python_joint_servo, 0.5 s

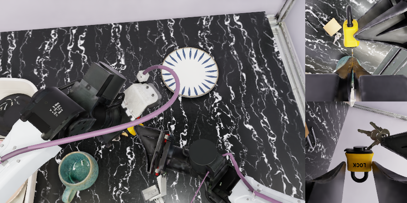R joints 42 78 24 43 -22 -106, 272 -13 187, 41 89 -19, -10 25 96, 47. L joints -44 100 101 -65 9 17, 270 35 228, 22 -41 -89, -89 -46 -1, 2. Camera 55 -33 847, 41 -2 -91, -9 -100 -1
right.servo_j([0.731, 1.369, 0.412, 0.747, -0.391, -1.844])
right.gripper.move(0.047)
left.servo_j([-0.764, 1.737, 1.762, -1.143, 0.151, 0.302])
left.gripper.move(0.002)

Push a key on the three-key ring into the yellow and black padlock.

right.servo_j([0.731, 1.368, 0.407, 0.757, -0.393, -1.843])
right.gripper.move(0.000)
left.servo_j([-0.764, 1.740, 1.746, -1.125, 0.152, 0.303])
left.gripper.move(0.000)
